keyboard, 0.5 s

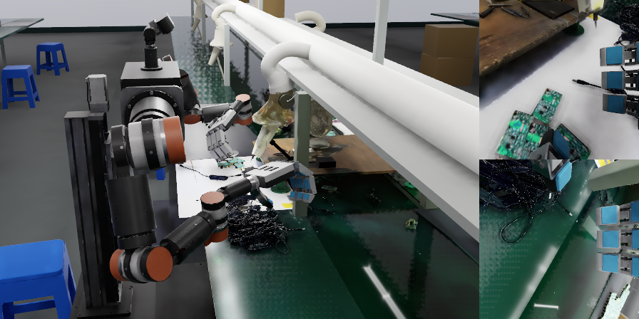R 131 699 1532, 27 96 2, -96 27 -8, 53, tips -100 -59 140, -108 -125 141, -84 -144 139, -57 -160 136. L -50 765 2173, 55 83 -9, -5 -8 -100, 65, tips -102 58 140, -114 138 143, -85 152 141, -54 162 136. Camera 838, 0 34 94, 100 0 0

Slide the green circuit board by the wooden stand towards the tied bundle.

R> a20 f2 w21 q6 L> d22 f2 w1 e4 l4
